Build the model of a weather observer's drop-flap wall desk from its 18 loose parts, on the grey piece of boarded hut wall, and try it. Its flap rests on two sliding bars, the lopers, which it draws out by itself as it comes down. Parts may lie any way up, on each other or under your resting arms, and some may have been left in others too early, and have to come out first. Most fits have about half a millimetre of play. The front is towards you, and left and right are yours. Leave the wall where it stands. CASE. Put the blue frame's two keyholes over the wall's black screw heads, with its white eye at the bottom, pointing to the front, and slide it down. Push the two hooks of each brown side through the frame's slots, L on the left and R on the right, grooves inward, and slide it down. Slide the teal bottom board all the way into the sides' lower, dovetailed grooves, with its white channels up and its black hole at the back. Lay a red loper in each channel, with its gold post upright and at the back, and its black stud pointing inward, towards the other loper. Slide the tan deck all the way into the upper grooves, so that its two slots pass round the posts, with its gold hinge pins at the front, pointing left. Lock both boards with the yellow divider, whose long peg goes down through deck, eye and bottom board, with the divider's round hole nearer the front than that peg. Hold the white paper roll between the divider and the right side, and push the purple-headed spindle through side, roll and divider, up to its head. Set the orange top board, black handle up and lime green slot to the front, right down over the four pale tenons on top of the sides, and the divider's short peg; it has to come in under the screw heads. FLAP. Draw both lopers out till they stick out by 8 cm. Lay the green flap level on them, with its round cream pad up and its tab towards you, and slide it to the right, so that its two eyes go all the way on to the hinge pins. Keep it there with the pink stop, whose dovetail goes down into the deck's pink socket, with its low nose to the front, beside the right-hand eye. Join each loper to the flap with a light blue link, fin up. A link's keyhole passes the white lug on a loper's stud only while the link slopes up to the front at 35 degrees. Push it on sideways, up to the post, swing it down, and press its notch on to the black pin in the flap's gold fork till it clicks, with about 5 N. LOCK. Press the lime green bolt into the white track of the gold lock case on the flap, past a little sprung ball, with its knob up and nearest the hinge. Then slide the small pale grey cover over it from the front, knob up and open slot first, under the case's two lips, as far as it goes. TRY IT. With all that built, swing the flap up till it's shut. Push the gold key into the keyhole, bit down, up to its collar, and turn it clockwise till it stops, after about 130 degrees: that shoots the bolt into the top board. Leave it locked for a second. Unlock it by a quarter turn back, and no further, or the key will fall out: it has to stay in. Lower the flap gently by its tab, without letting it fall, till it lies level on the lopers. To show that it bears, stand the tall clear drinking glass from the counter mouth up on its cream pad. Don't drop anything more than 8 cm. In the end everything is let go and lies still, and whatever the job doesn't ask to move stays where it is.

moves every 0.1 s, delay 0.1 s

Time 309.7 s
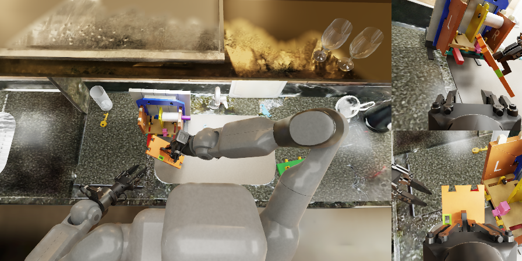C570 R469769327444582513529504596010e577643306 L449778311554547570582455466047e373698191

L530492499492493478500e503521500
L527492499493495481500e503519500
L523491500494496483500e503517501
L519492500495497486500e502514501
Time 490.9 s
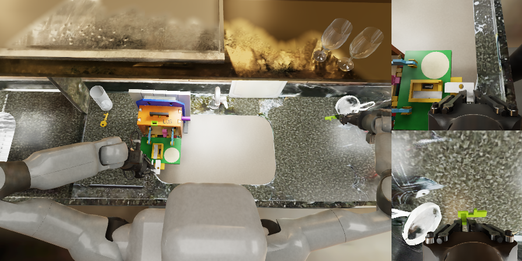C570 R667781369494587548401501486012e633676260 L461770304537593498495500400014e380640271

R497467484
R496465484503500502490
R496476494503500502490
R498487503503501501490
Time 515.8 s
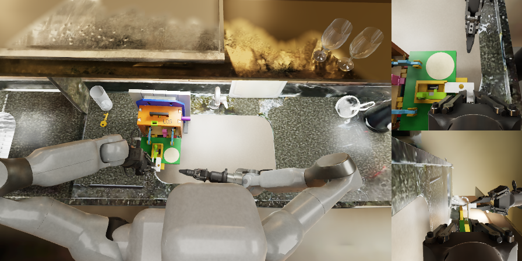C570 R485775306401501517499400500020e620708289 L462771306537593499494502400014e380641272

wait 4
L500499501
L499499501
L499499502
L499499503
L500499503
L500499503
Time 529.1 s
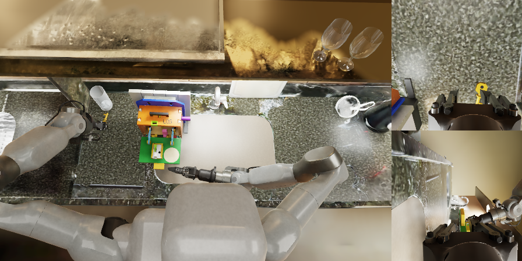C570 R473776308402500517499400499020e613713296 L398783359509595529401506511043e370655270

L492504505501504501500
L495504503501503501500
L495504503501503501500
L495504502501503501500
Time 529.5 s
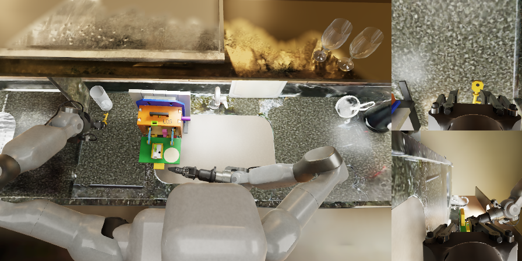C570 R473776308402500517499400499020e613713296 L395784361509595530401504517043e370656271

L494503503501502501500
L496503502500502500500
L496503502500503500500
L495503503501503501500
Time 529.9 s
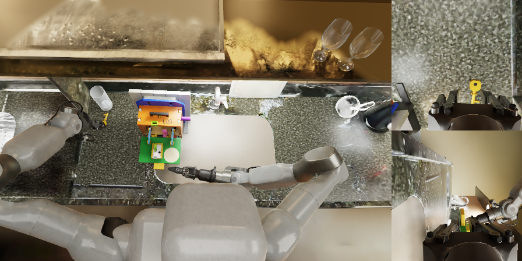C570 R473776308402500517499400499020e613713296 L394785362509595530402503521043e370656271

L495503503
L496503502501502501500
L496503502
L496503501500502500500
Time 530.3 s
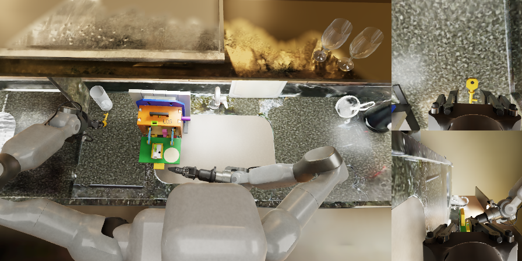C570 R473776308402500517499400499020e613713296 L392786363509594532403501524043e370657272

L496503502500503500500
L495503503501503501500
L496503502e496506498
L497503501500501500500e496506497
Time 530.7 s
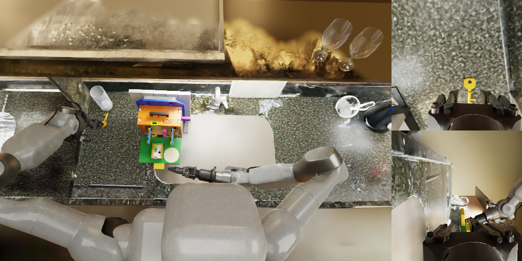C570 R473776308402500517499400499020e613713296 L391787364510594532404501528043e370657272

hold
hold
hold
hold
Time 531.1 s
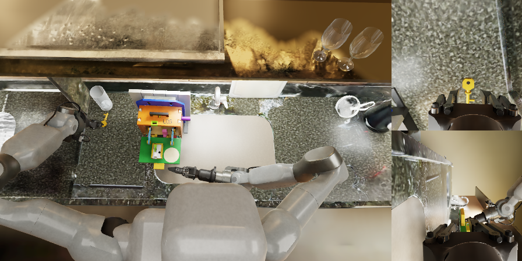C570 R473776308402500517499400499020e613713296 L390787364510594532404501528043e369659272

R497500501
R494500502499501499500
R492500501
R492498499
R492499499
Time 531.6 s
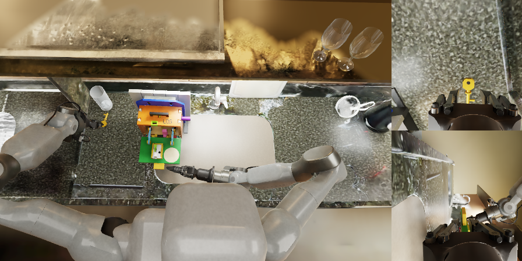C570 R471776309402502519498400500020e612714297 L390787364510594532404501528043e369659272

R493499500
R494499500
R495500501
R495500501
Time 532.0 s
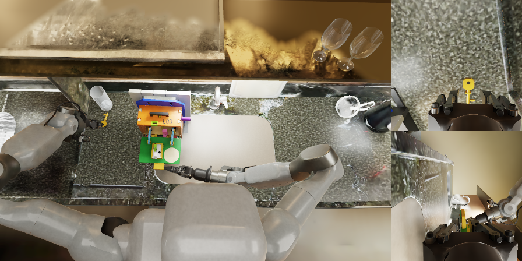C570 R468776309402501518499400500020e611715298 L390787364510594532404501528043e369659272

R497500500
R497500500
R496500501
R495500501
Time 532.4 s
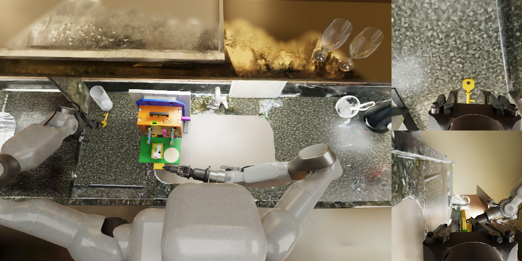C570 R467776309402501518499400500020e610715299 L390787364510594532404501528043e369659272

R495500501
R495500501
R495499501
R495500501
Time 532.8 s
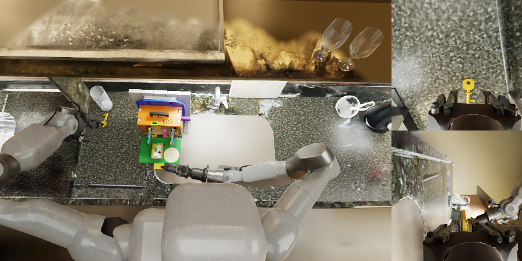C570 R465776310402501518498400500020e608716300 L390787364510594532404501528043e369659272

R497500500
R499500500500500500490
R500500500500500500490
R500500500500500500493
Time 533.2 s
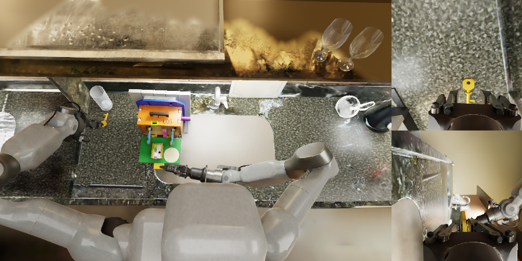C570 R464776310402501518499400500015e608716301 L390787364510594532404501528043e369659272

hold
hold
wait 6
R499492500494500501500
R499484500488499502500
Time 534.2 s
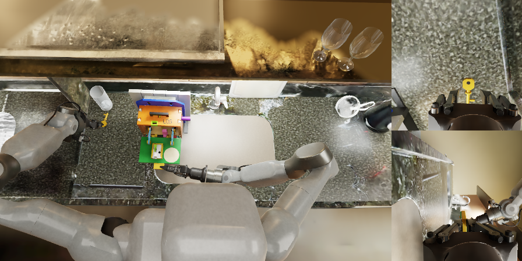C570 R464776310402502518498400502011e608716300 L390787364510594532404501528043e369659272

R500478501487499502500
R501478504487500502500
R501478505487501502500
R501478506487501501500
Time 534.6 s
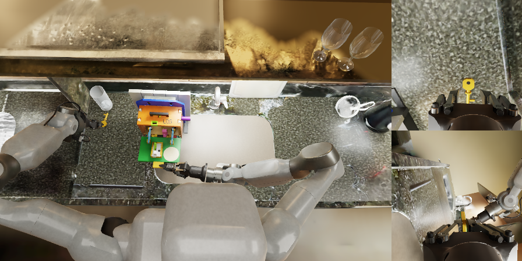C570 R464769310402504517500403522011e611712299 L390787364510594532404501528043e369659272

R501478507486500501500
R501477508487500502500
R502478510487500502500
R502480510487501502500
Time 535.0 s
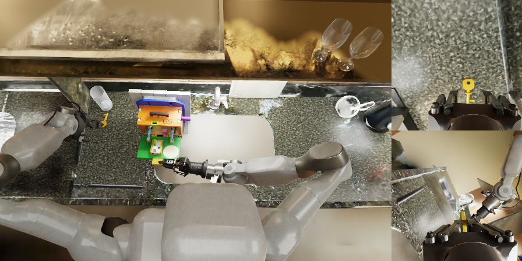C570 R464762313401507516501410543011e614706297 L390787364510594532404501528043e369659272

R501480512487501501500
R501481511487500501500
R501480513488500502500
R502482514487501501500
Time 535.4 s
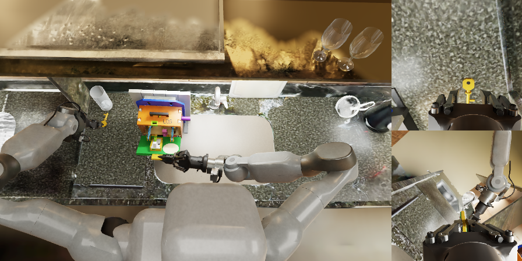C570 R464756316401509514502421561011e616701296 L390787364510594532404501528043e369659272

R502483515487501501500
R502482515487500502500
R502484516487500502500
R502485518488501501500
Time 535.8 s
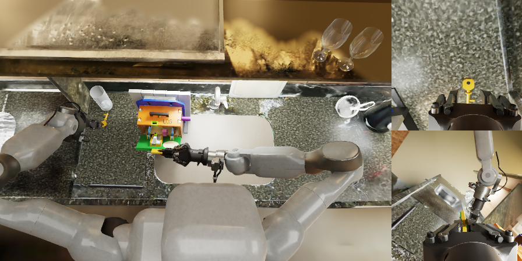C570 R464750321401510512503437577011e617695296 L390787364510594532404501528043e369659272

R502487518487501501500
R502487518487500501500
R501491514492500501500
R500494510497501500500
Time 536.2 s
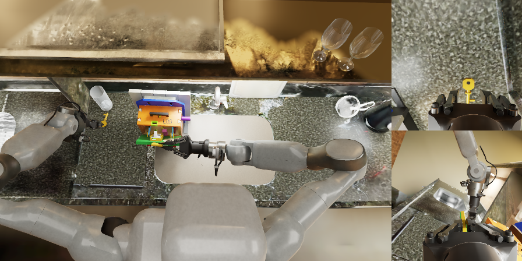C570 R465746327401511510504453588011e617691296 L390787364510594532404501528043e369659272

R500497506497500500500
R500497505497500500500
R500496506497500500500
R500496506497500501500e502503498
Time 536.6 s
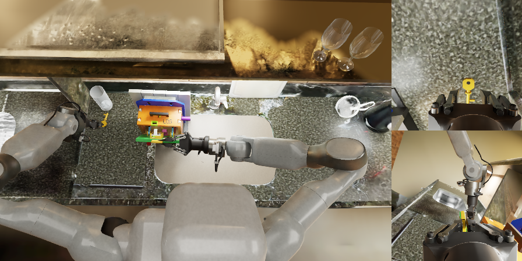C570 R465745329401512509504458591011e616690296 L390787364510594532404501528043e369659272

R501496507497500501500e502504498
R502498506497501500500
R502498505
R501499503
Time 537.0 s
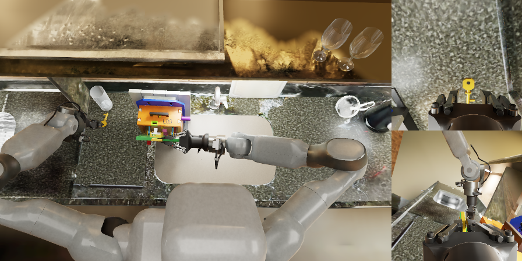C570 R465744331401512509503462592011e617691296 L390787364510594532404501528043e369659272

R501499502
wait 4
R500499502498500501500
R500499504497500501500
R500499505497500500500
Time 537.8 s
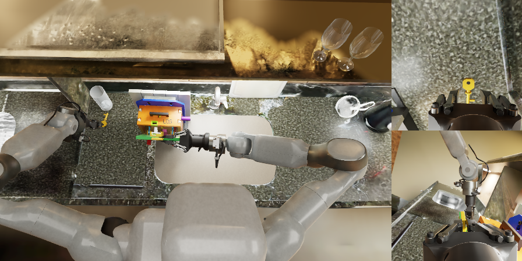C570 R465743332401512509504463593011e617690296 L390787364510594532404501528043e369659272

R500499504496500500500
R500498504496500500500
R499498504496500500500
R499498505496500500500
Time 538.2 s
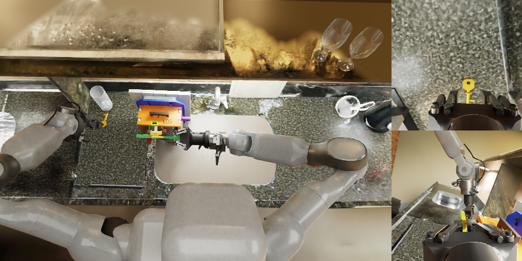C570 R465743334401512509504469595011e616690296 L390787364510594532404501528043e369659272

R499498506497500501500
R500498505e500505500
R500499504497500500500e501505499
R500500503495500500500
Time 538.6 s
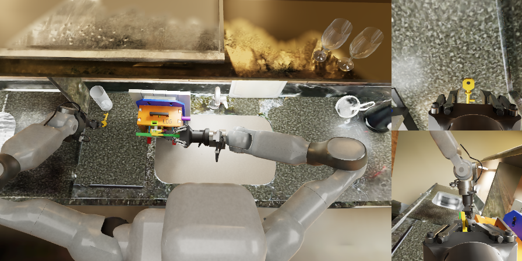C570 R465742336401512508504472596011e616690297 L390787364510594532404501528043e369659272

R500499505496500501500
R500499504496500501500
R500500504496500500500
R499500504496499500500
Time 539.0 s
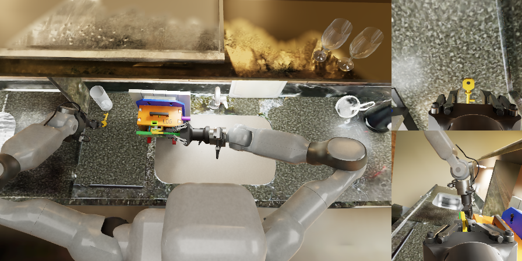C570 R466742337401512508505478597011e616690297 L390787364510594532404501528043e369659272

R499499505496499500500
R500499504497500500500
R500499504497500500500
R499500504496500501500
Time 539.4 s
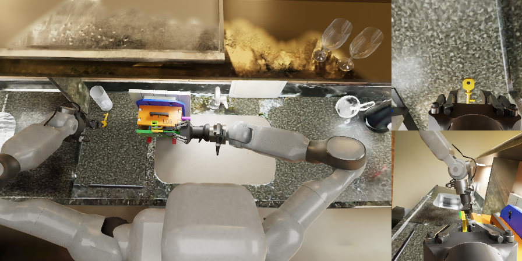C570 R466741339401513507505483598011e616690297 L390787364510594532404501528043e369659272

R499500505496500501500
R499500503496499500500
R499500503496499500500
R499499504496500500500
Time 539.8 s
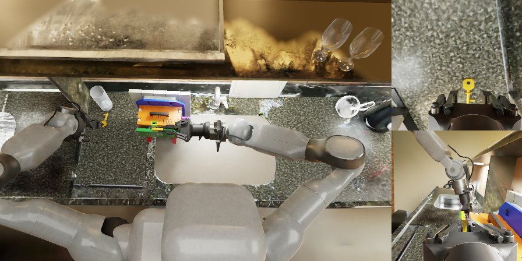C570 R466741341401513506504488599011e615690298 L390787364510594532404501528043e369659272

R499499504496500500500
R499499504497499501500
R500499504497500501500
R500500504496500500500
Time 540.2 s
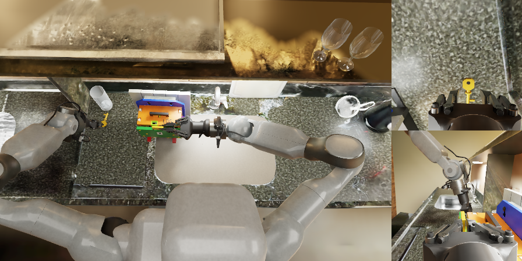C570 R466741343401513505505493600011e614690299 L390787364510594532404501528043e369659272

R499501503495499500500
R499500505496500501500
R499500504496500501500
R499501503496499500500
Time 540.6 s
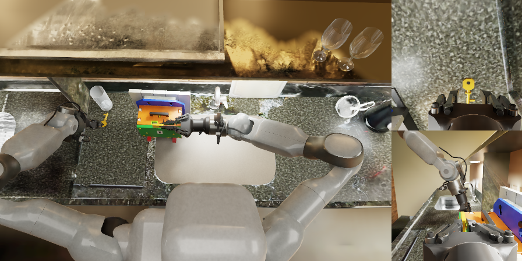C570 R466741345401512505505499600011e614690299 L390787364510594532404501528043e369659272

R499501504496500500500
R499500504496500500500
R500500504
R500500504
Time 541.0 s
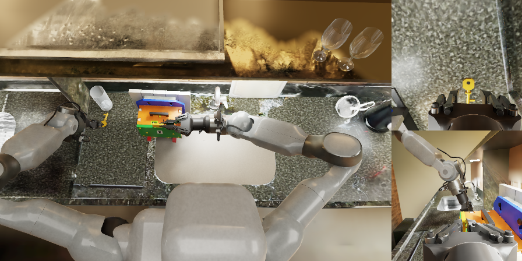C570 R466741345401513503504504600011e613690300 L390787364510594532404501528043e369659272

R500500504
R500500504
R500500504
R500500504
R500500504
R500500504
R500500502501501500508
R501500500502501500508
R501479499502501500505
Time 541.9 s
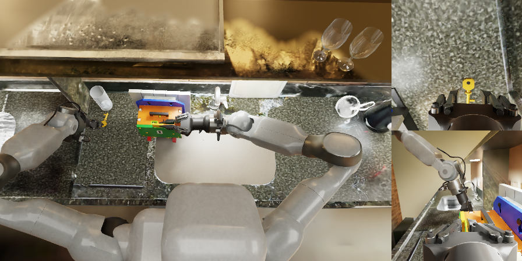C570 R466741346401513504504503600015e613690300 L390787364510594532404501528043e369659272

R501459498
R500466499
R499487498
R499501497
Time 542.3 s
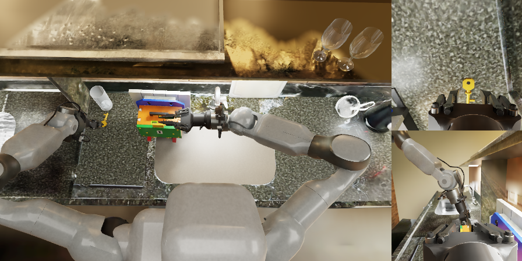C570 R466730346401513505505501600018e615686297 L390787364510594532404501528043e369659272

R499501497
R499501498
R499501498
R500501498
R500501498
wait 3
L501499501501501501500
L501498502
